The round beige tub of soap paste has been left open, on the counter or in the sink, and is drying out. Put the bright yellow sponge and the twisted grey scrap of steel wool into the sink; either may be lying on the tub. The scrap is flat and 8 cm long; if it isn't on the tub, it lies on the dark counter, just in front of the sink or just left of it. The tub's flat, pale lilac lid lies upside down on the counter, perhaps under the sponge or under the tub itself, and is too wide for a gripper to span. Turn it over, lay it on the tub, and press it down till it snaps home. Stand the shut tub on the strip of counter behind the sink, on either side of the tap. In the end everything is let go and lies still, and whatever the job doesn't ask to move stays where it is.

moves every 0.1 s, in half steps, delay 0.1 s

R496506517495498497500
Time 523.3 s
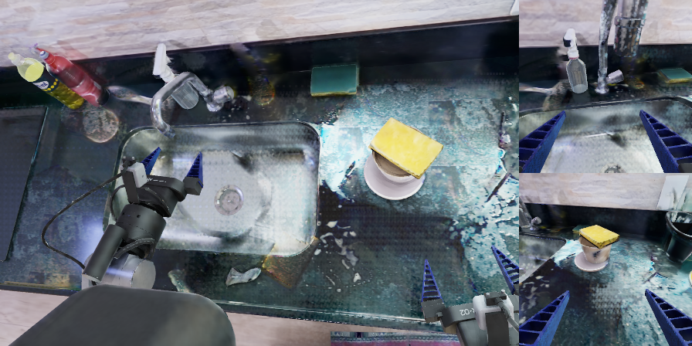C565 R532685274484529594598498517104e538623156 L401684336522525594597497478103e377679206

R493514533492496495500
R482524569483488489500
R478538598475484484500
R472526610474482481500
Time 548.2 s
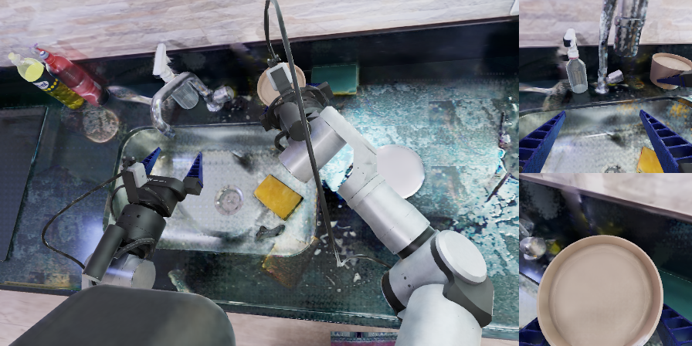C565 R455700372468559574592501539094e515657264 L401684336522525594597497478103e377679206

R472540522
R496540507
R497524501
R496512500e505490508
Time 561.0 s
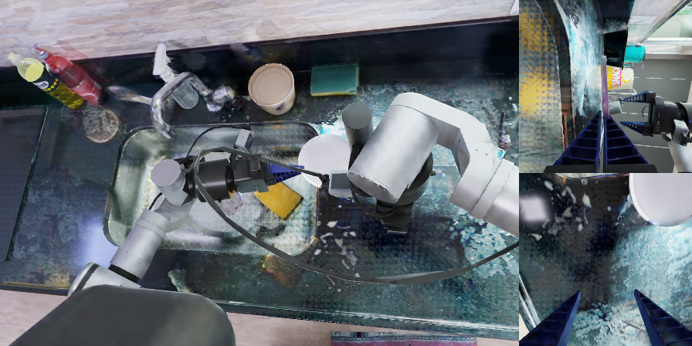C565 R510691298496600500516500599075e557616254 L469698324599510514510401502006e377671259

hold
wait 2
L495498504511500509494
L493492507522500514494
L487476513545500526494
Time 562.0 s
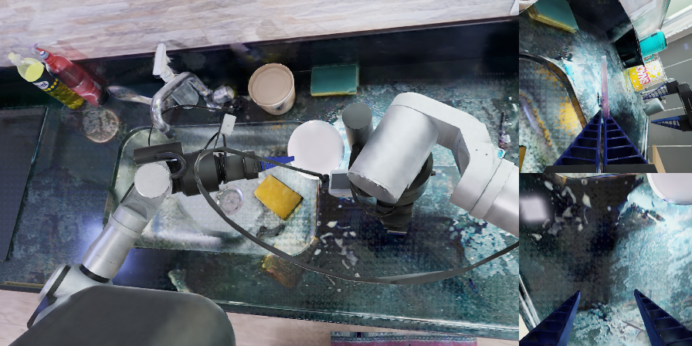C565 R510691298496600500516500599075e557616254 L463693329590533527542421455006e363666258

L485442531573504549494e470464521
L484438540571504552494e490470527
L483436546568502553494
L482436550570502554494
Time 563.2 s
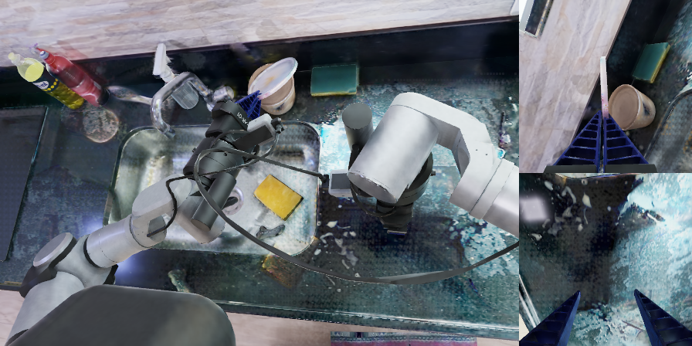C565 R510691298496600500516500599075e557616254 L450675359534525591528590465006e368660269

L490562527545492555494
L493548519531494541494
L494538513519496526494
L497512508510498511494e513512491
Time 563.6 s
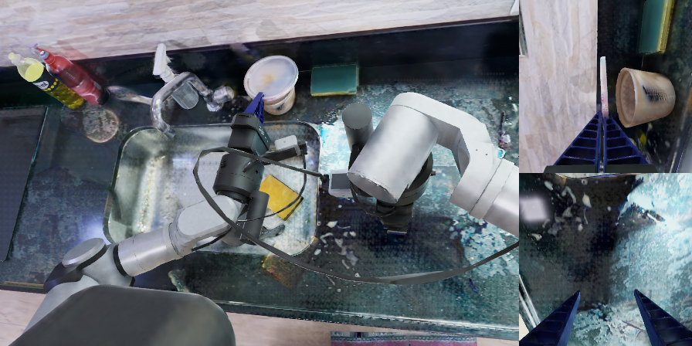C565 R510691298496600500516500599075e557616254 L449683363524509597500600491006e375665267

L502508501
hold
hold
hold
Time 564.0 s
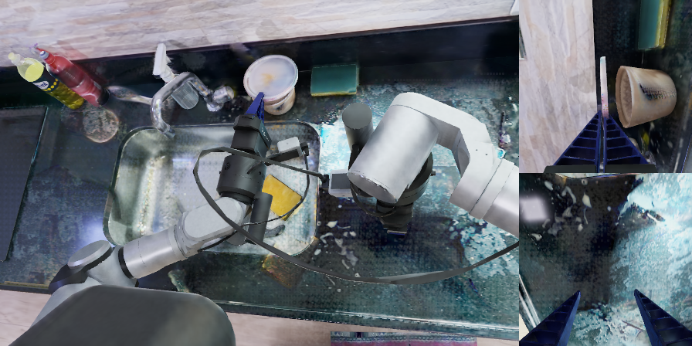C565 R510691298496600500516500599075e557616254 L449684363524509597499600491006e377666266

hold
L496510507
L492518512
L494522510
L497518505
L499518502
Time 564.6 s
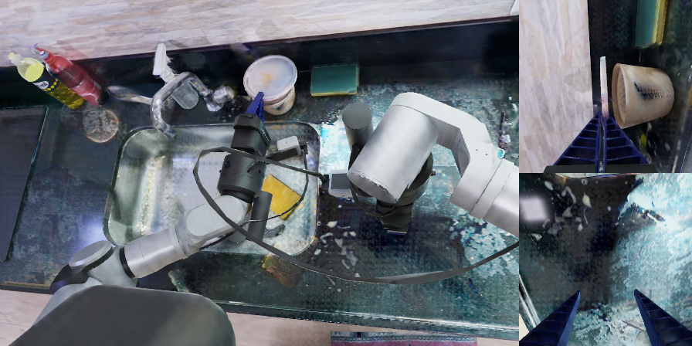C565 R510691298496600500516500599075e557616254 L448687365524509597499600491006e377666266

L500518500
L501512498
L501506498
L501506498499500502514
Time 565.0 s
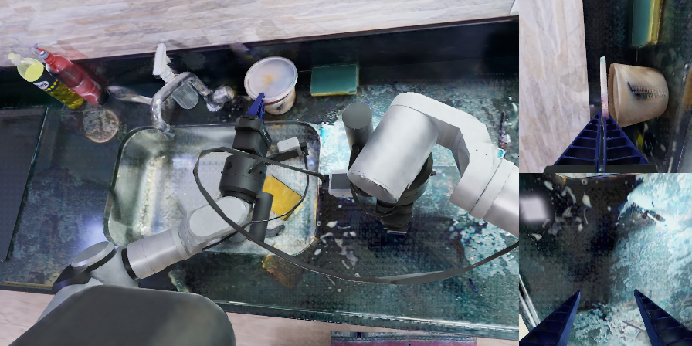C565 R510691298496600500516500599075e557616254 L448689365524508597499600492006e378667265

L501506498499500502509
L501504498500500500506
L499506497
L499506497
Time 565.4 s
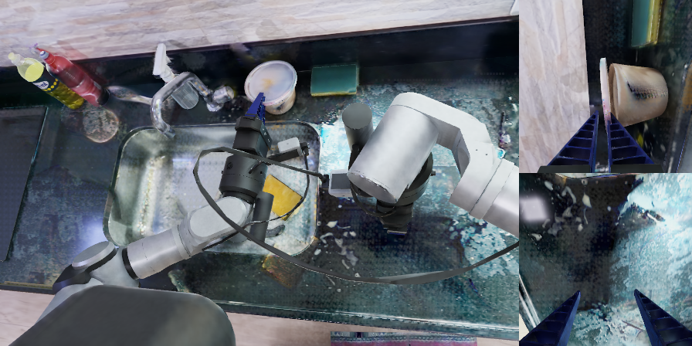C565 R510691298496600500516500599075e557616254 L448689365524508597498600492014e378667265

L498504499
L495500485
L492494471
L492490469497500501500
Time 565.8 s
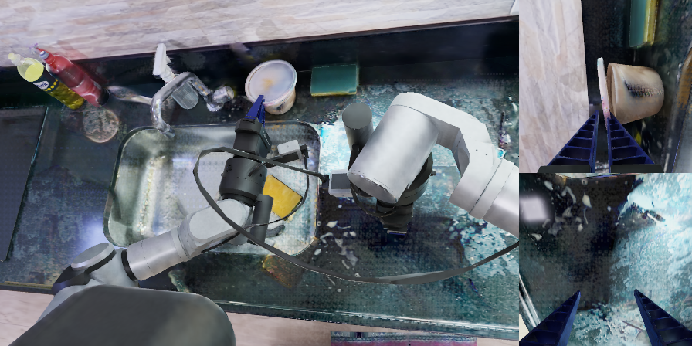C565 R510691298496600500516500599075e557616254 L447690362524509597498600491014e376667264

L493486470
L496474481483500504500
L496464491465498506500
L504440512466496505500
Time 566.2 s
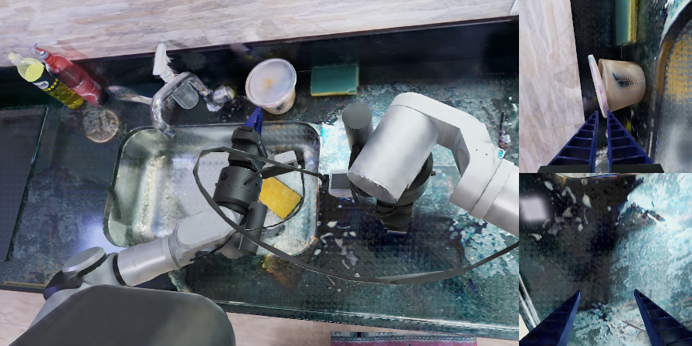C565 R510691298496600500516500599075e557616254 L445689357522526594494597475014e374665266

L509446523465496506500
L513462546471496505494
L520472565479498503494
L516488567480496506493
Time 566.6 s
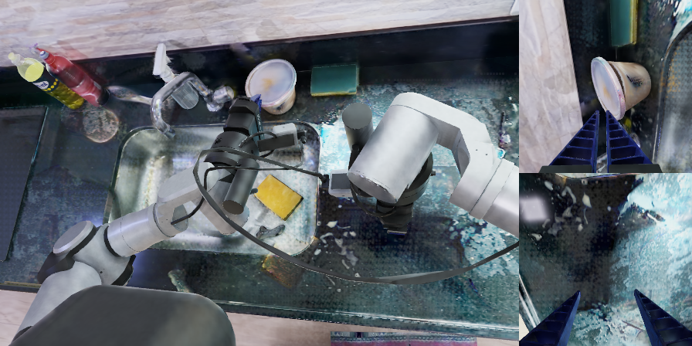C565 R510691298496600500516500599075e557616254 L448685364519550585490587452008e379656276

L515488566481496504500
L511486550487496501495
L503486535494496501500
L504492517
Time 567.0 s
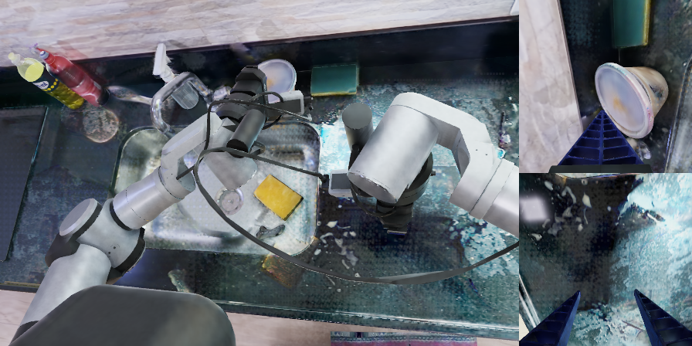C565 R510691298496600500516500599075e557616254 L451685373516560579488580442000e386649282

L502490508
L501490503
L501490503
L502490504
L500492504
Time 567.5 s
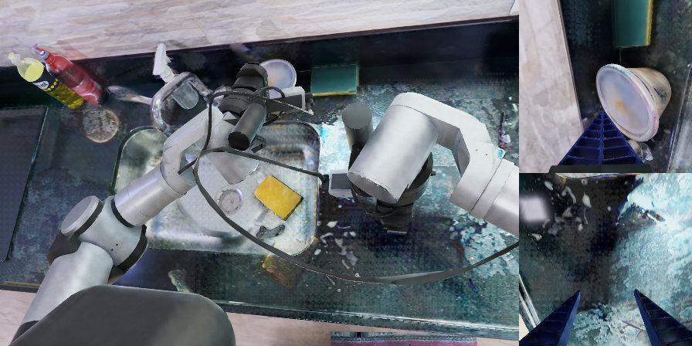C565 R510691298496600500516500599075e557616254 L451684374516559579489580442000e388649283

L499494502
L499498502
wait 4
L497516498
L493532496
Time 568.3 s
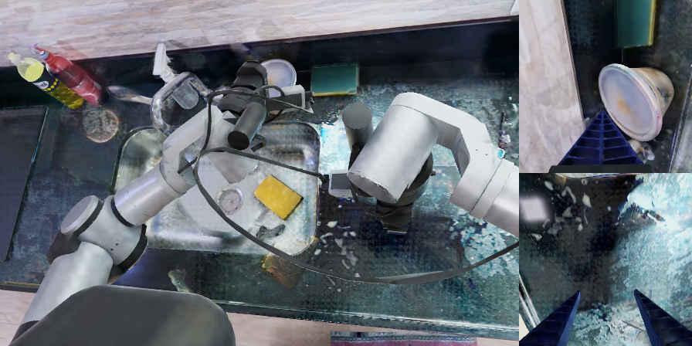C565 R510691298496600500516500599075e557616254 L451683375516558580489581443000e388649283

L493540493
L494530494
L500522496
L502522497
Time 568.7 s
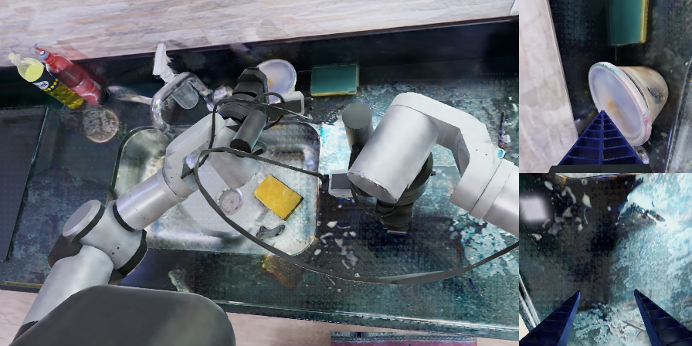C565 R510691298496600500516500599075e557616254 L450689374515559580489581442000e387651282

L502514497
L500512496
L499510494
L499510494
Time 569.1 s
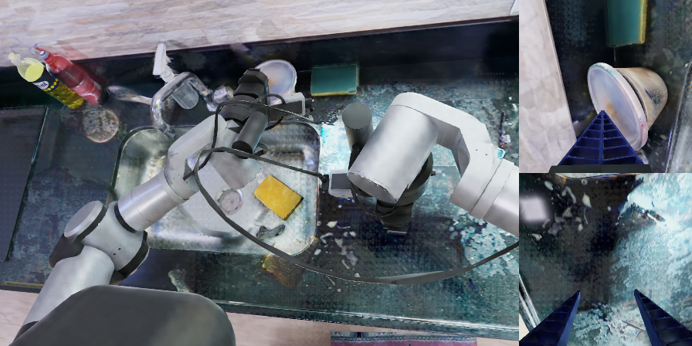C565 R510691298496600500516500599075e557616254 L450690374516558580489581443000e387651281

L499510494
L499510494
L500510496
L500510496
L499508497
L499508497
L499508497
L500508496
L500508496
L499508497
L499508497
L500508496
L500516496
L500526496
L499532494
L495540492
L497530493
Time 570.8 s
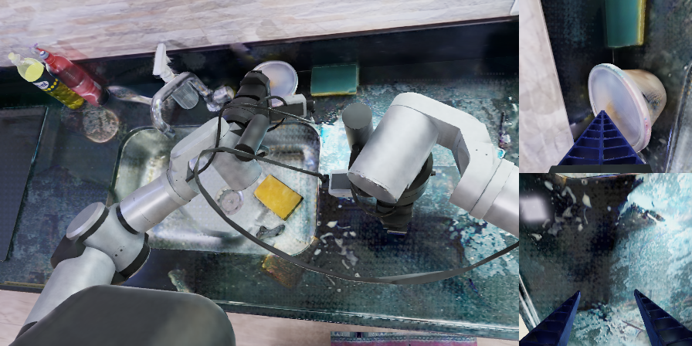C565 R510691298496600500516500599075e557616254 L451691375517557581489582444000e387652281

L495528490493500503500
L495528490493500503500
L495528490493498500500
L493528488493498500500
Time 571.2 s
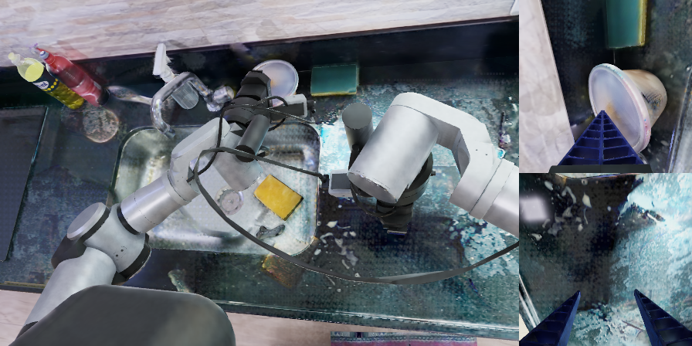C565 R510691298496600500516500599075e557616254 L451691375517556581489583445000e388652281

L493528488493498503500
L495528490493500503500
L495528490493500503500
L493528488494498501500
L493528488493498500500
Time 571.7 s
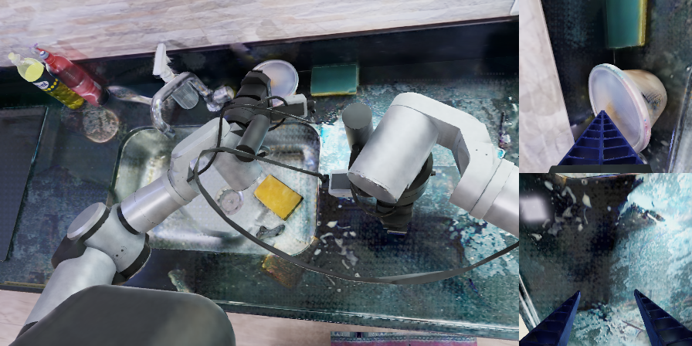C565 R510691298496600500516500599075e557616254 L451691375517556581489583445000e388652281

L495528490493500503500
L495528490493500503500
L493528488493498500500
L493520488493498500500
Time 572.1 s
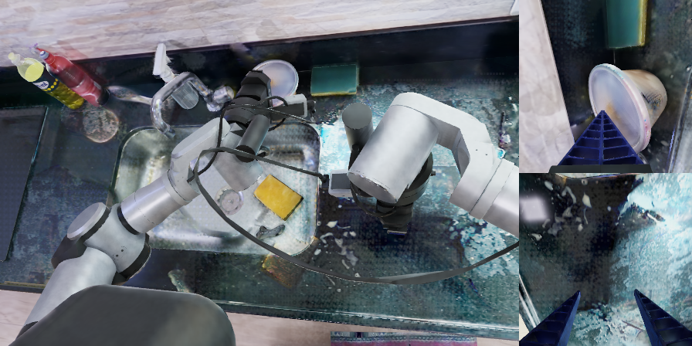C565 R510691298496600500516500599075e557616254 L451691375517556581489583445000e387652281

L493510488493500503500
L495486490493500503500
L494462494
L493448477500498500517
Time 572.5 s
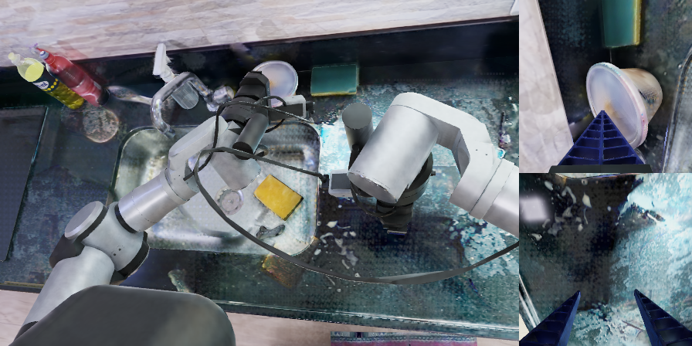C565 R510691298496600500516500599075e557616254 L450690373515561578488579440000e386651281

L494440458504500498517
L493454436501502498539
L487460428501502498529
L495470445503502499523
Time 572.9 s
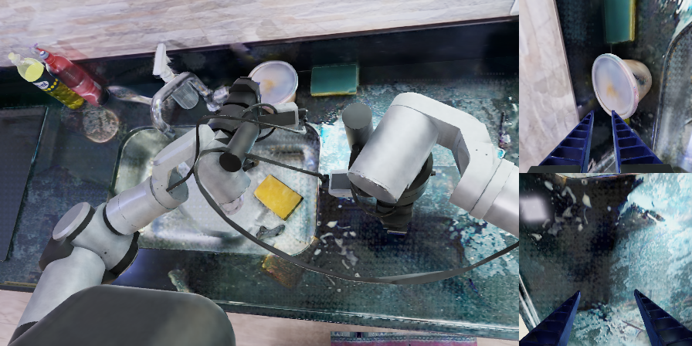C565 R510691298496600500516500599075e557616254 L447681361515560578488580441040e381651281

L498478466503500499510
L500486486503500499505
L499490497
L498494503
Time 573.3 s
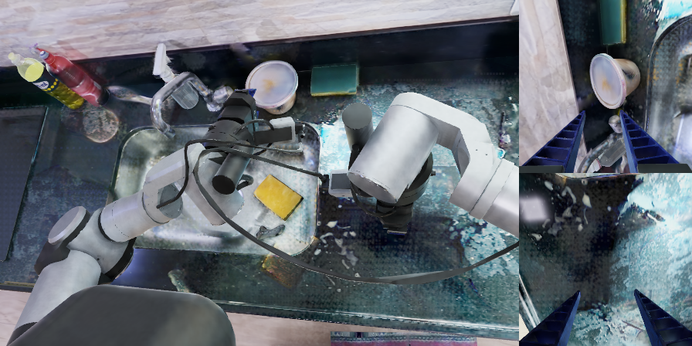C565 R510691298496600500516500599075e557616254 L447679356515560579488580441049e379652280

L500494504
L500492504
L501492503
L501494503
L501494503
L499496502
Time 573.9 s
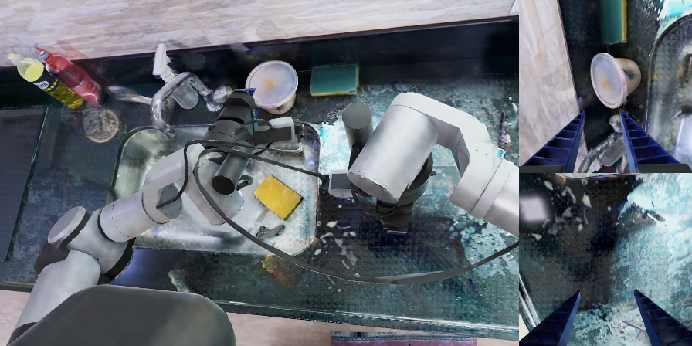C565 R510691298496600500516500599075e557616254 L447679356515559579488580442049e379652280

hold
hold
hold
hold
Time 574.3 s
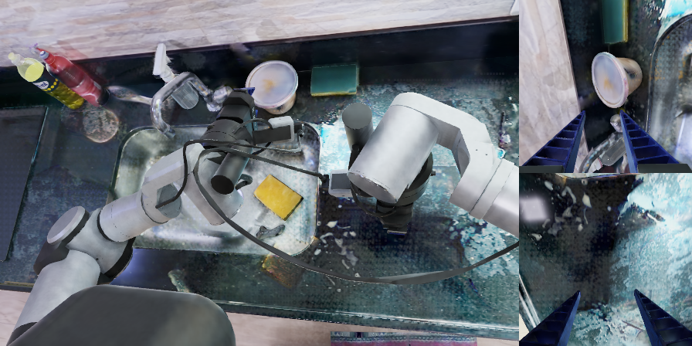C565 R510691298496600500516500599075e557616254 L446678357515559579488581442049e379652280

hold
hold
hold
hold
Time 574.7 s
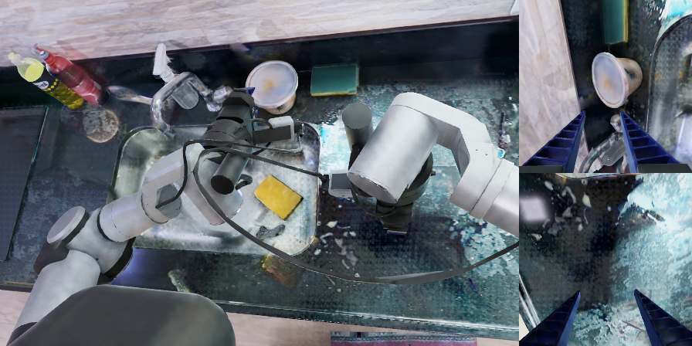C565 R510691298496600500516500599075e557616254 L446678357515559579488581442049e379652280

hold
hold
hold
hold
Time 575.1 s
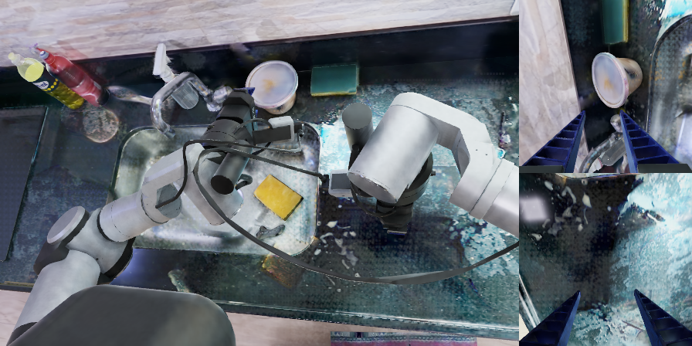C565 R510691298496600500516500599075e557616254 L446678357515559579488581442049e379652280

hold
hold
hold
hold
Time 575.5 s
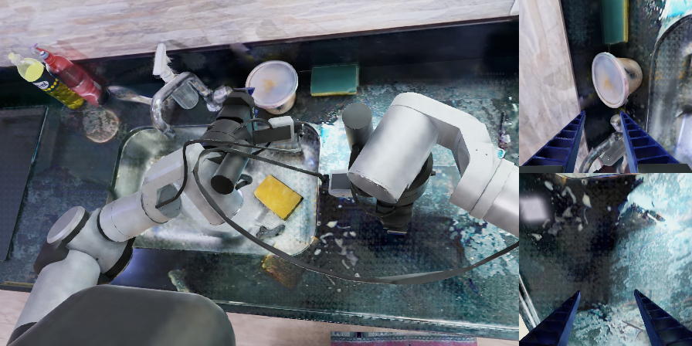C565 R510691298496600500516500599075e557616254 L446678357515559579488581442049e379652280

done
